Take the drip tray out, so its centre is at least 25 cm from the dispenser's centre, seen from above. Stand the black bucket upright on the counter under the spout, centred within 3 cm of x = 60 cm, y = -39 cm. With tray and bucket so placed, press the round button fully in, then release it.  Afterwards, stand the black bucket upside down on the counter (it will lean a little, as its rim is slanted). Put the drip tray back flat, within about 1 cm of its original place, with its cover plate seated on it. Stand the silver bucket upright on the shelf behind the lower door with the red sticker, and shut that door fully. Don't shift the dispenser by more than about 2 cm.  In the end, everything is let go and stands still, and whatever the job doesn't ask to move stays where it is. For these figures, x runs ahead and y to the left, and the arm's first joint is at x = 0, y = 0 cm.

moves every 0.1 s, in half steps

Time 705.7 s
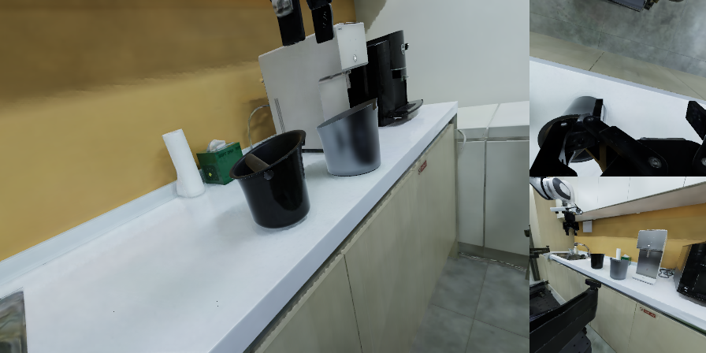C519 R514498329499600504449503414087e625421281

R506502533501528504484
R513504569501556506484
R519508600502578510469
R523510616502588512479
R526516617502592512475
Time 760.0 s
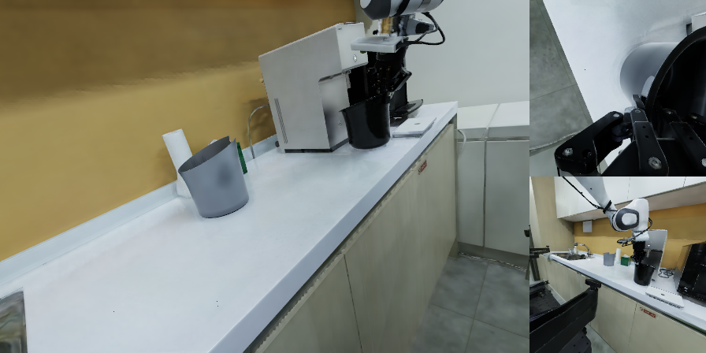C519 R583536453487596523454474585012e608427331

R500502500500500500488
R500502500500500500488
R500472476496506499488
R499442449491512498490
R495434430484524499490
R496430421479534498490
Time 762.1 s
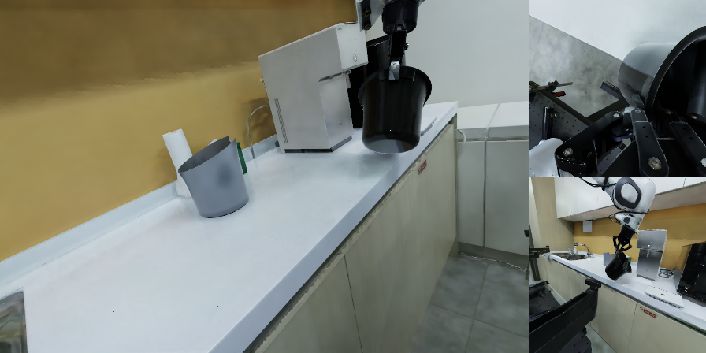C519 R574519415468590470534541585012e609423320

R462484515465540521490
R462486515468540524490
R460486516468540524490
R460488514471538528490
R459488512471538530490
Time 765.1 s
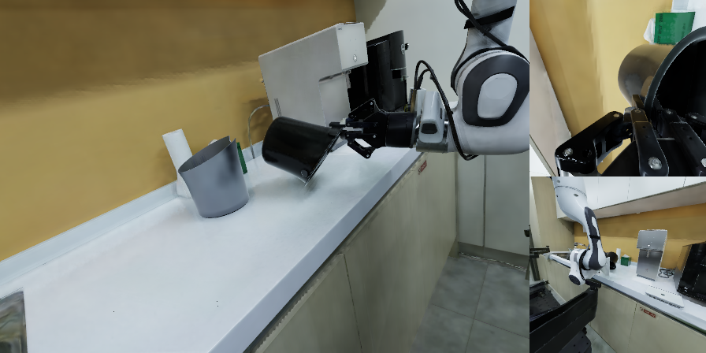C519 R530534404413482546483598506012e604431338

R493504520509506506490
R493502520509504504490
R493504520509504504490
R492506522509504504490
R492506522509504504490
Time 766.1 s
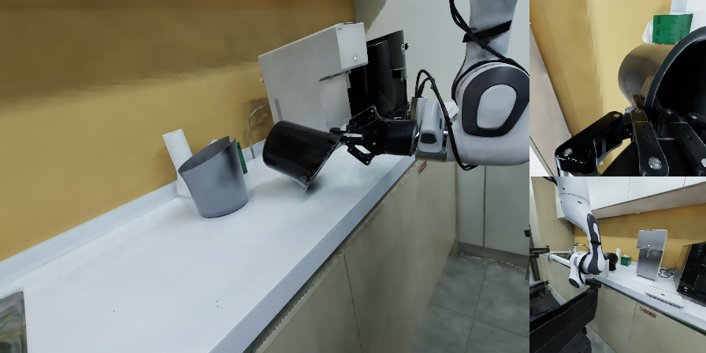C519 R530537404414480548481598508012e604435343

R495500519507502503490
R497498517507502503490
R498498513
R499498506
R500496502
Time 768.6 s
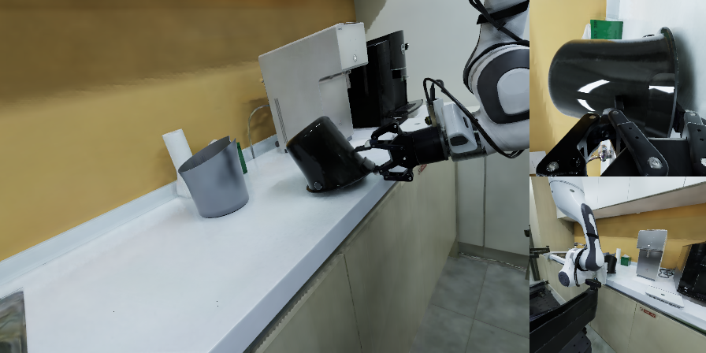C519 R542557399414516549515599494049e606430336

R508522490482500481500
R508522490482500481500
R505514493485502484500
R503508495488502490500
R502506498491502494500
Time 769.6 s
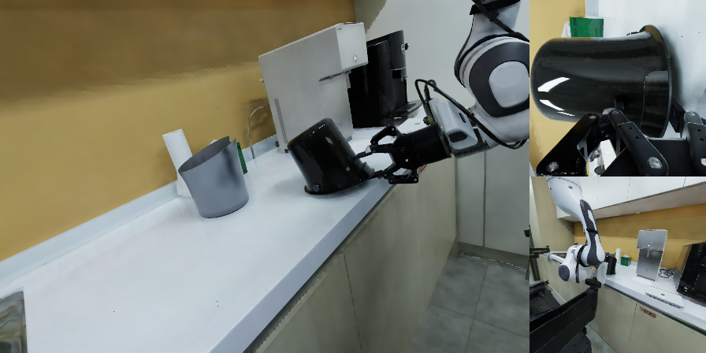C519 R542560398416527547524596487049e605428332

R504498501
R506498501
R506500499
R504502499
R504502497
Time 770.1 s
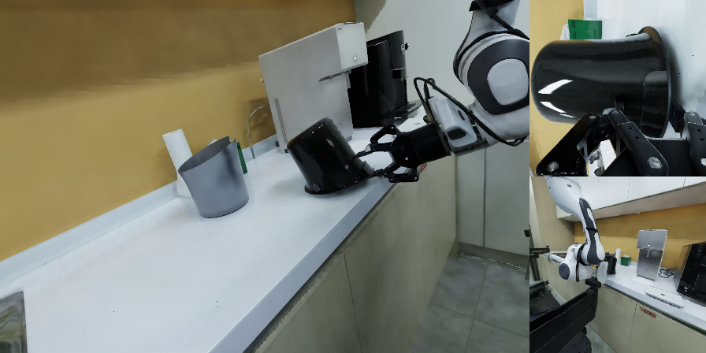C519 R543560398417528547525596486049e604428331

hold
hold
hold
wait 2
R509494494499498496505
R518490488497498492505
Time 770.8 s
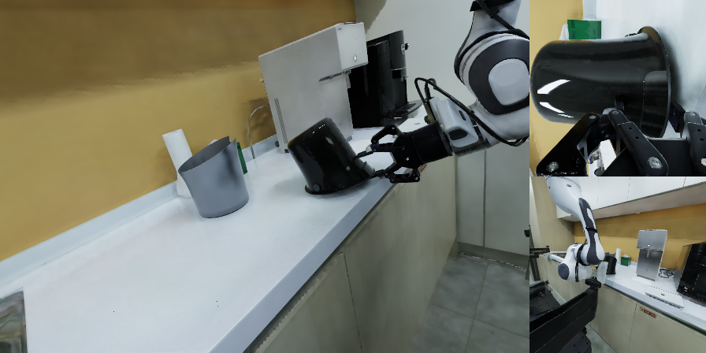C519 R544560398417529547525596486051e604427329

R527482483491498485506
R533472480488498480500
R534456475485498476500
R534442473485496472500
R539446481495482464500
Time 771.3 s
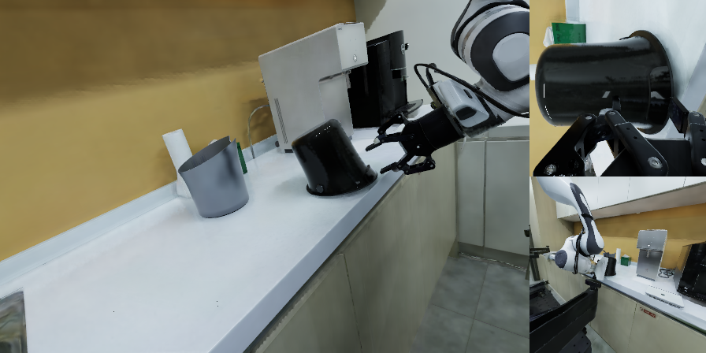C519 R550557396422543545538590479055e606422317

R546454487507468460500
R564464494517456450500
R581476499522450445500
R591480508526448440500
R593478517527446438500
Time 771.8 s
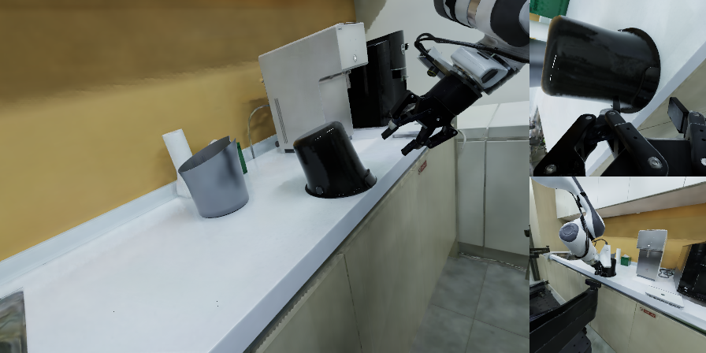C519 R561550394428563529567574504055e609419301

R585480533527446436500
R578480547527446436500
R572484562527446436500
R570490570524446434500
R572496580524446432500
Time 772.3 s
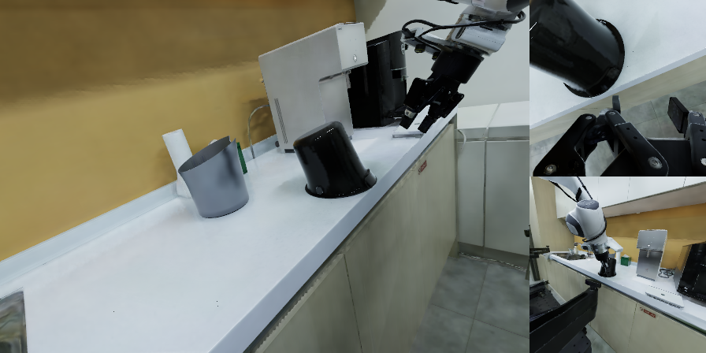C519 R575547399447582521582543538055e609419296

R573500588522446433500
R575504596520446433500
R578510602518444434500
R579516609516444434500
R578520614515442436500
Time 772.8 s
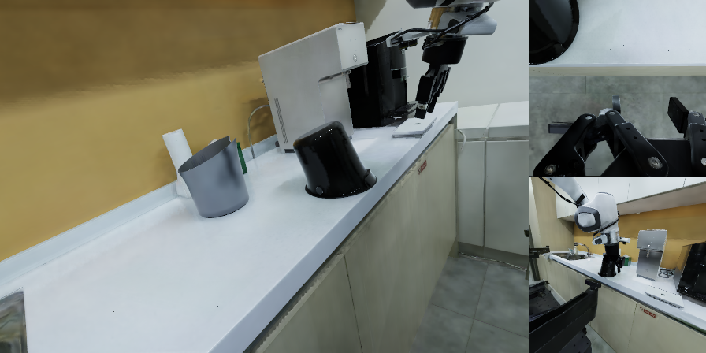C519 R591543414483596522569496573055e608420301

R577524620515442438500
R576528624513440441500
R575532629514438443500
R573534631512436443500
R571538631510434445500
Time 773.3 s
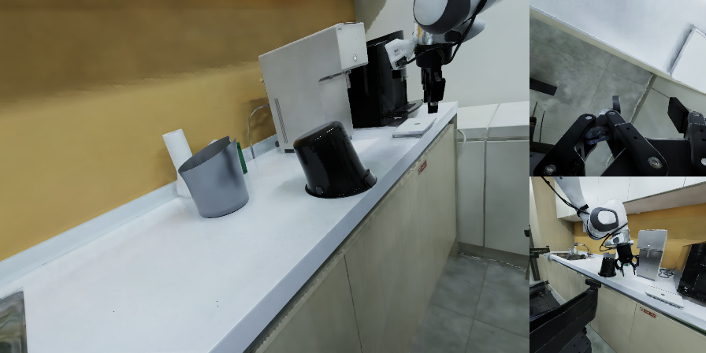C519 R605544433512594531528467590055e610422315

R573542631509434448500
R573546629507430452500
R572550627504426455500
R570554623499420460500
R567556622493416463500
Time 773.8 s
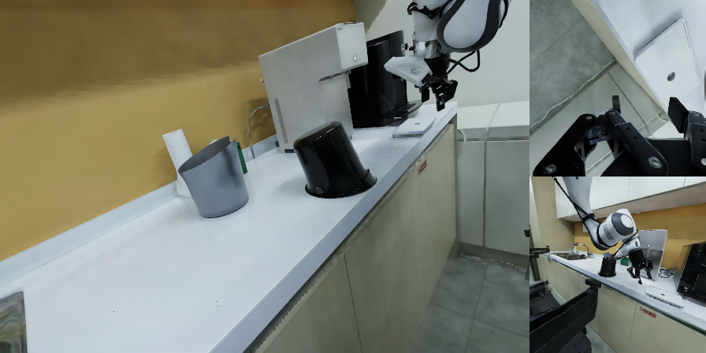C519 R617546449523588542483461590055e614426329

R567558618493412463500
R568558616495410464500
R545568614498428470500
R524578609502446477500
R505570584501466486500
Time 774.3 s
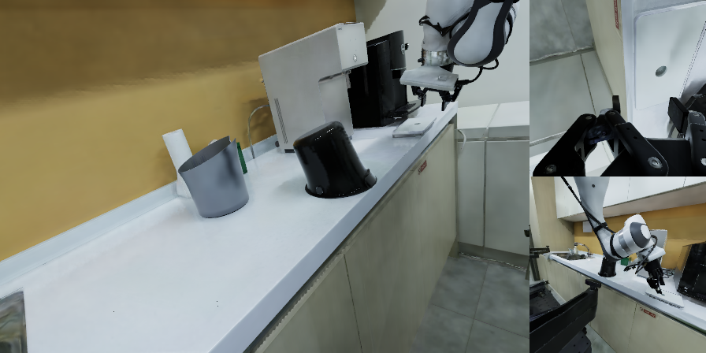C519 R627552468519584551438470572055e620435343

R497558560500478490500
R499542537499486494500
R502530524499488494500
R505526517499490494500
R508528513497490494500
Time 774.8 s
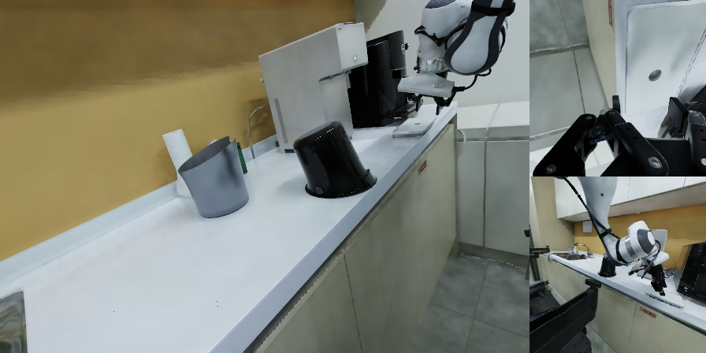C519 R626556472518583552433471569055e621439348

R506528511497492496500
R504522509
R503512506
R503502504
R502496500
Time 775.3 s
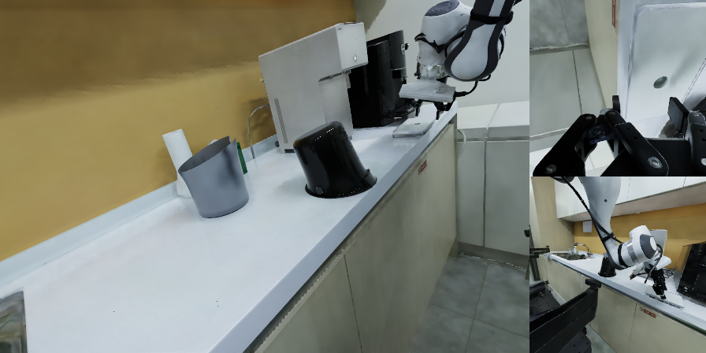C519 R627560474518583552431473567055e621441351

R502494498
R501494496
R499496494
R499496494
R497496494
R497496494
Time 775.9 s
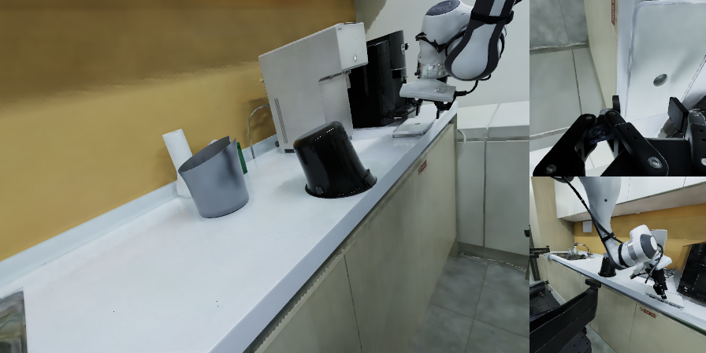C519 R627559474518583552431473567055e622442351

R499496494
R501496494
R501498494
R501498494
R501500494
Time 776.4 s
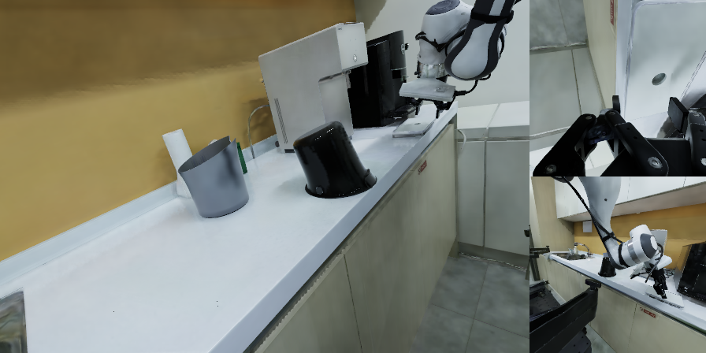C519 R627559475518583553431472567055e622441351

R501500494
R501500494
R501500496
hold
hold
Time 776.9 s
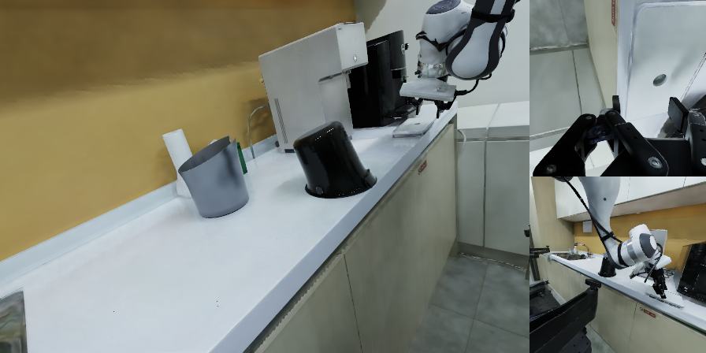C519 R627559474518583552431473567055e622441350

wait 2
R500510502
R501518504500498500500
R501518504
R501522506
R499526508
R498528511
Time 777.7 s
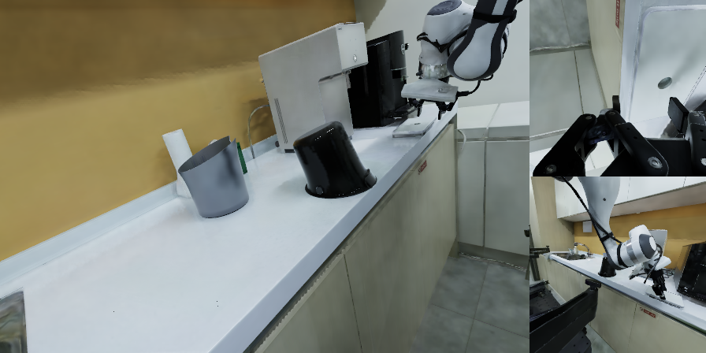C519 R627560473518584552430474567055e622441351

R496532511
R492532514
R493530516
R491524518
R491518518
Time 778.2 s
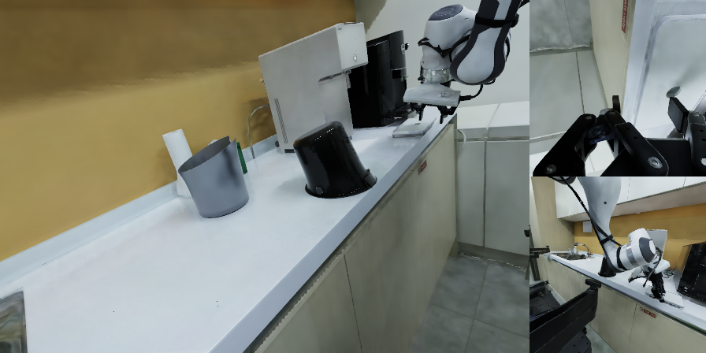C519 R628563472518584551429475566055e621442352

R491512520505502503500
R491510520505502503500
R491510520505502503500
R491510520505502503500
R493510520
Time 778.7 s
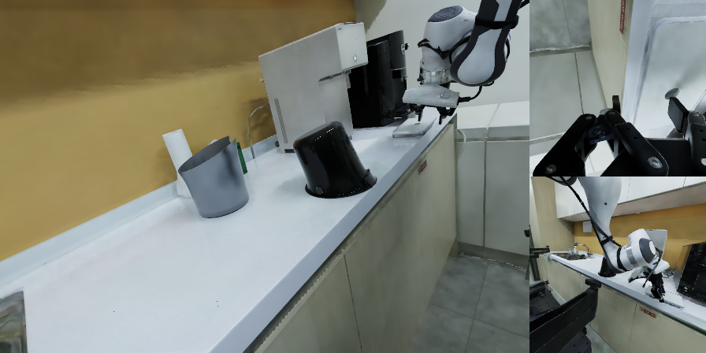C519 R627564472517584552430474566055e621443353

R495510517
R498506513
R501502508
hold
hold
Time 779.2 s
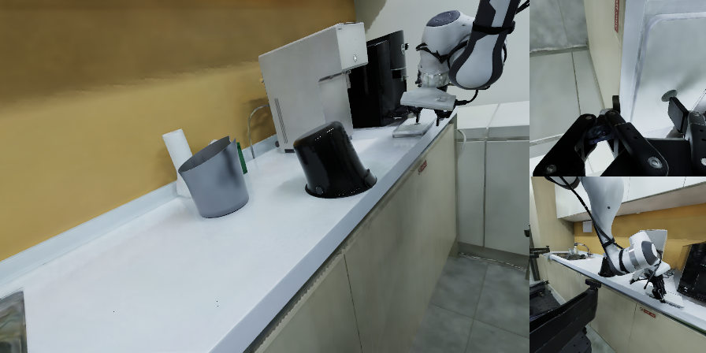C519 R627565475517583553430473566055e620445354

R502496498
R501498496
R501498496
R501498496
R501498496
R501498496
R501498496
R501498496
R501498496
R501498496
R501498496
R499498496
R499498496
R499498496
R497502494
R497506494
R497510494
R497514496
R498512498
R498510500
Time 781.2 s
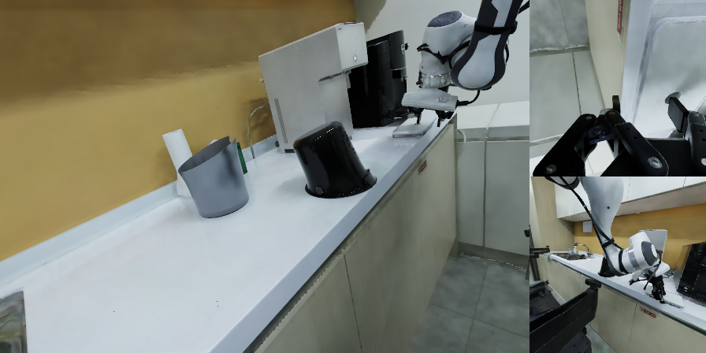C519 R627566474517584552430473566055e621445354

R496508503500500502460
R496508503500500502460
R496506503500500502460
R502510500498502498460
R506514497498504498467
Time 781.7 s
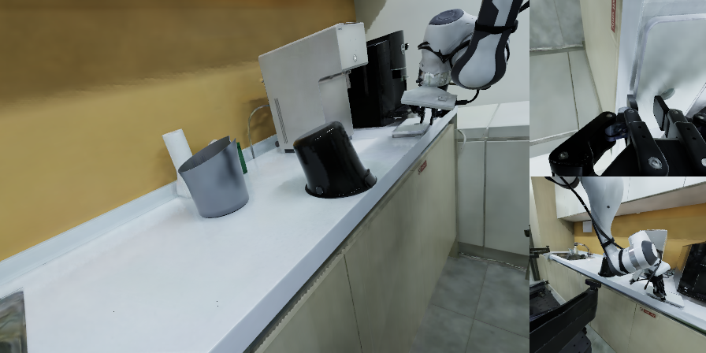C519 R626564475515583554430471565018e621445354

R505518493496502499477
R501522494495502497486
R497524492
R497518496
R498508500
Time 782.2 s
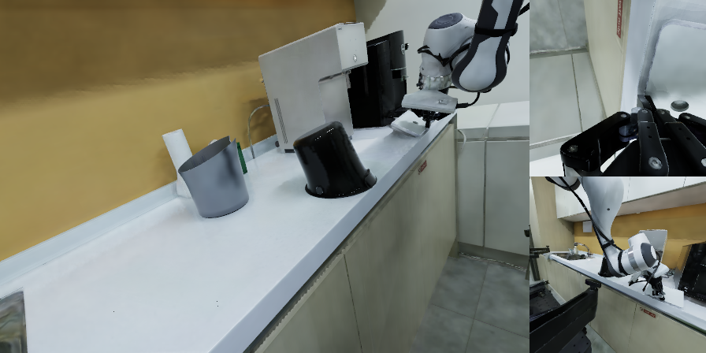C519 R626567473516584552430473566000e620445355

R503498506
R503496506
R503496506
R503492506500500500537
R501488506502500500537
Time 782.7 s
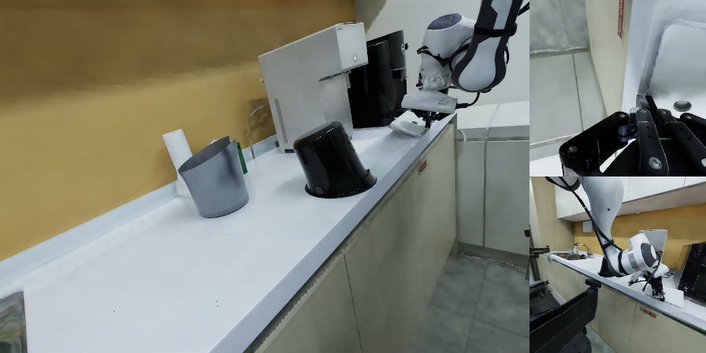C519 R626567473517584552430473566002e620445355

R501482506502500500534
R501476506502500500525
R501468506502500500523
R499458506502500502514
R499450504502500502517
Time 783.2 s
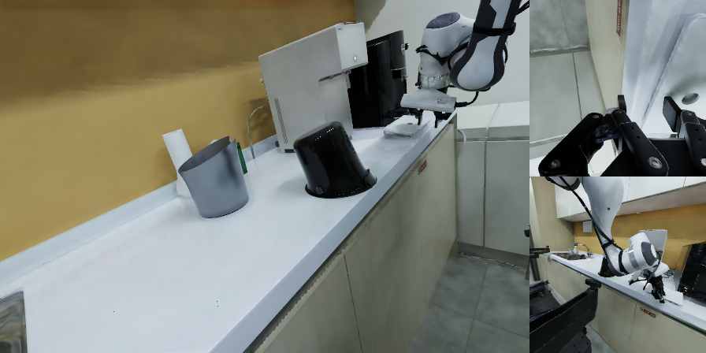C519 R626566474517583552430473566045e620445355

R502444502500500502511
R506452499500498500509
R507462495
R507472493
R506478491
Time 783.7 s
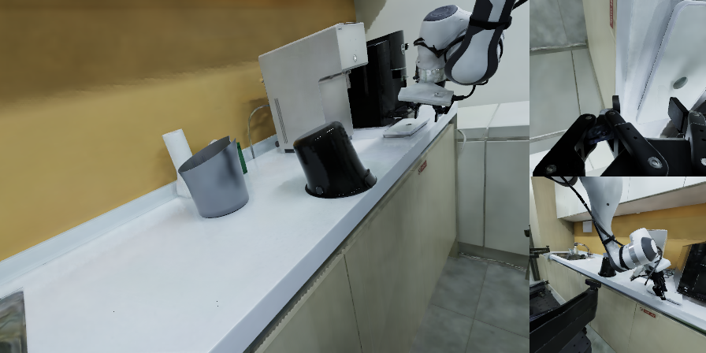C519 R626562475518583553431472567055e621443353

R504480489
R504480491
R504482489
R504486491
R502492491
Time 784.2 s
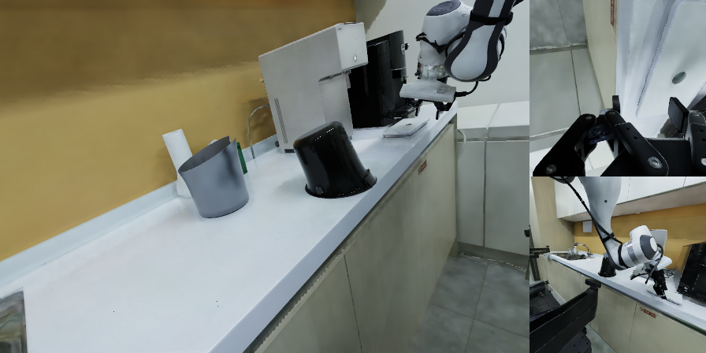C519 R627559474517583553430472566055e621442351

R499496496
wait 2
R501502504
R501502504
R501502504
R501502504
R501502504
R501502504
R501502504
R501502504
R501502504
R501502504
R501502504
R501502504
R501502504
R501502504
R501502504
R492502510500504500500
R484502515500508500500
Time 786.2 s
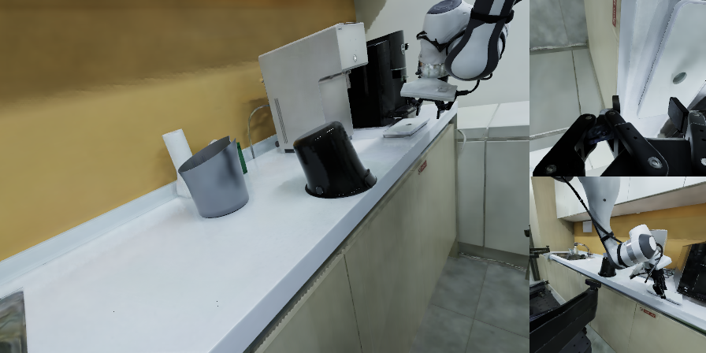C519 R627559474517584552430473566055e621441351

R479500518500510500500
R475500519500512500500
R477500518502512502500
R481500518502514502500
R483500517502514502500
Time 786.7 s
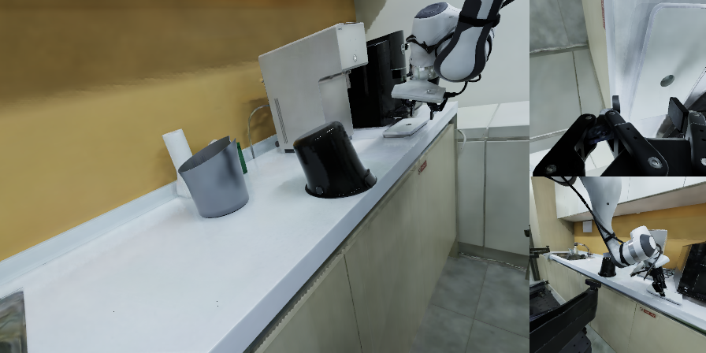C519 R623559476519584551433473569055e619442352

R484500515500512500500
R488500512500508500500
R493500507500506500500
R497500505
hold
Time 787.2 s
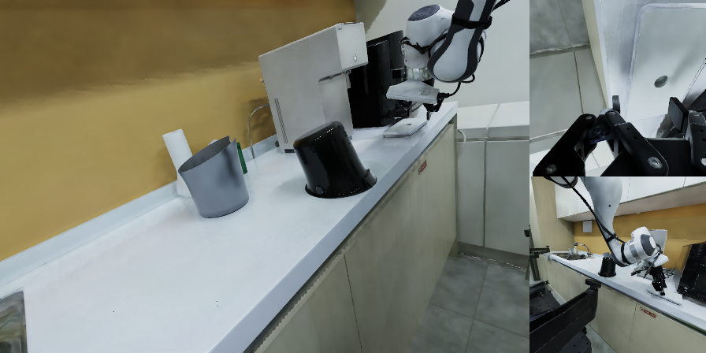C519 R622559478521584551435474571055e617443353

hold
hold
hold
hold
hold
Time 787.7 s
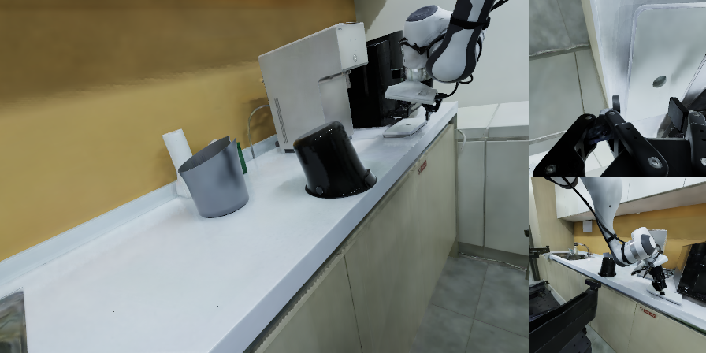C519 R621559478522584550436473572055e617443353

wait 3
R500508502
R499516504
R499514504
R497516505
R499516504
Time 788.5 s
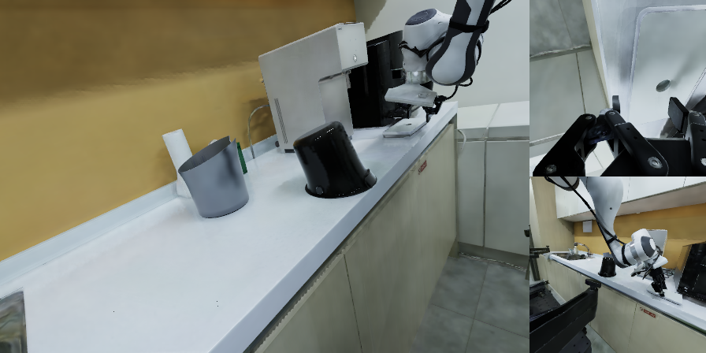C519 R621561478522584550437474573055e616444354

R499516504
R499516504
R497518505
R497516505
R497510505
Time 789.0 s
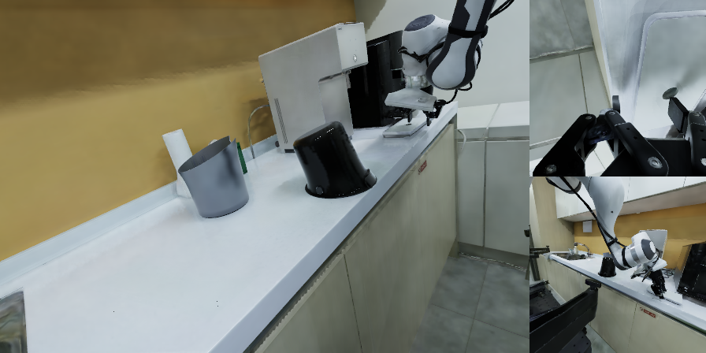C519 R622564478523584549437475574055e616446356

R495504505504496501500
R495500505505496503500
R495498505505496503500
R495498505505496503500
R496500503
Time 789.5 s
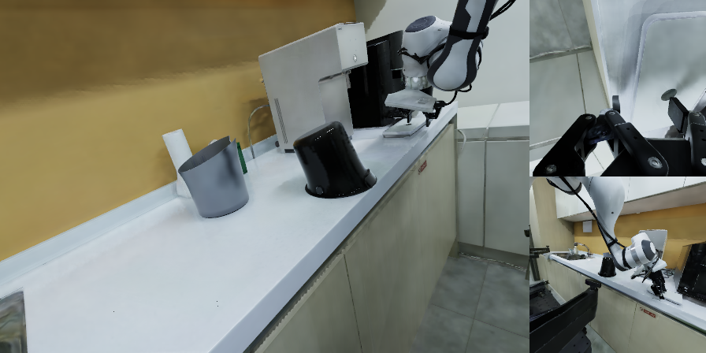C519 R621565479523584550437473573055e616446356

hold
hold
hold
R500504498
R502508498
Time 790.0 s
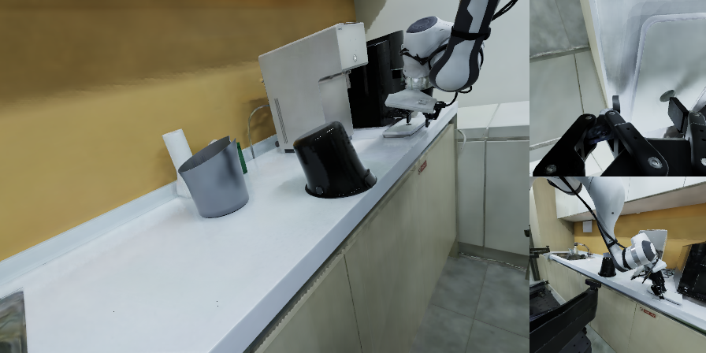C519 R621565479522583551437472572055e616446356

R502512498
R502514498
R500510500
R498506500
R498502502500500498460
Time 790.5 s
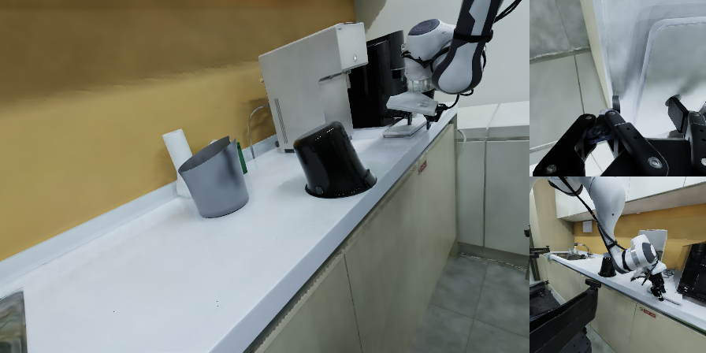C519 R622567478521584551437472572055e616447357

R498500500500500498460
R498500500500500498460
R503506495498500498460
R506510491498502498467
R506510491498502498468
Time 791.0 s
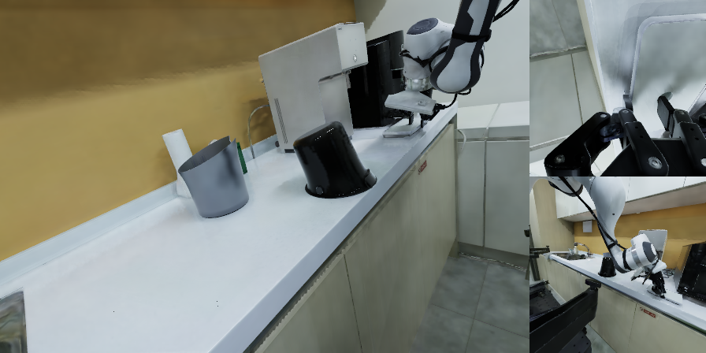C519 R620566480521583552436471572033e615447357

R506510491498502498468
R504510491
R504510491
R504510491
R504510491
R504510491
R502488487
R499464486
R475452476494498499490
R449440465491496498490
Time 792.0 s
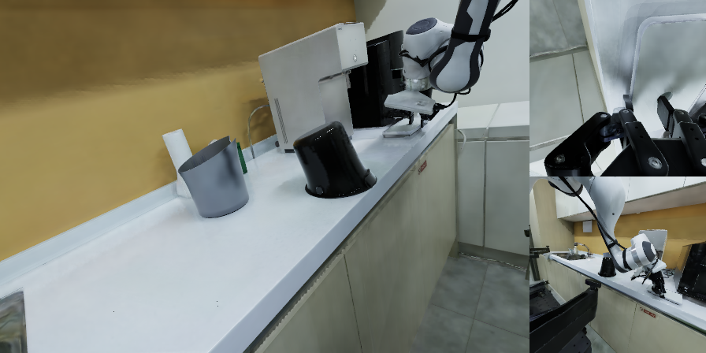C519 R620565479521583551437472572032e615447357

R449440467494494499490
R433444466494494499490
R425452467496496499490
R417460469
R406466466498498498490
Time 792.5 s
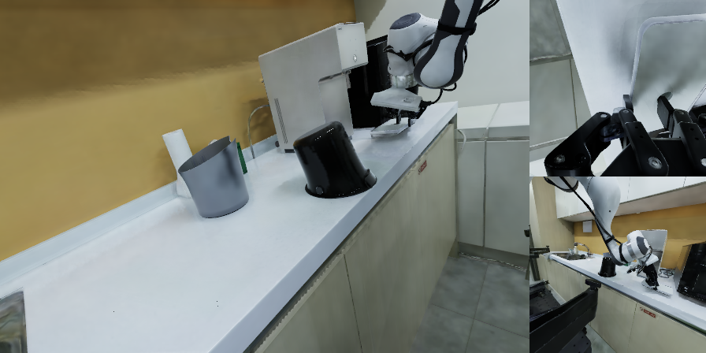C519 R607561476520584550434473570032e611443353

R402470465
R402470465500500500490
R434470472
R438472475502500498490
R437474477504500497490
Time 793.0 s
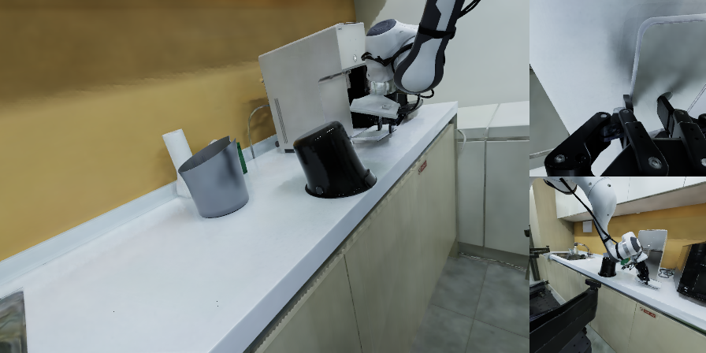C519 R590562472518585550433473569032e605442352

R433478480
R430484486504498497490
R438488495
R450492503504496497490
R469490510
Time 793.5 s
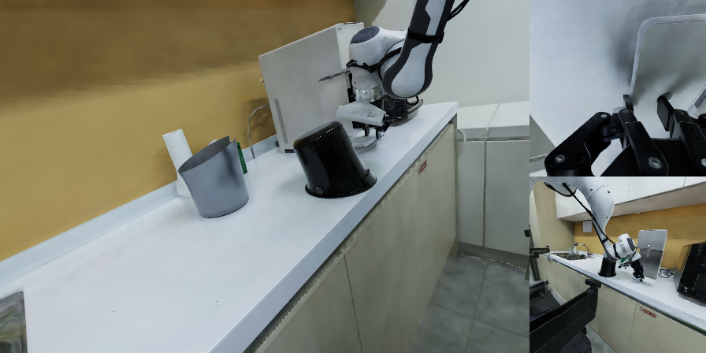C519 R578564469517584551431473567032e600443351

R477490520
R478490526
R483486528
R481486528
R480488526
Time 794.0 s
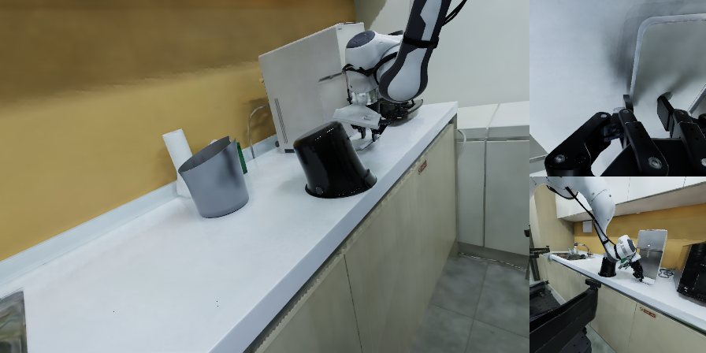C519 R575565471517584552430473567032e599444353

R480488524
R480488524
R478490524
R478490524
R481490520
